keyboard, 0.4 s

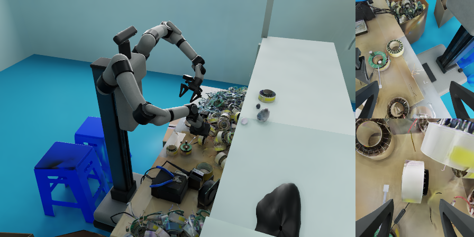R 135 1009 1305, 17 91 39, 92 -1 -39, 54. L 47 844 1441, -55 64 -53, -69 1 72, 84. Camera 1097, 0 57 83, 100 0 0

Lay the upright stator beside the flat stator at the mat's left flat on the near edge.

R> f9 w5 e3
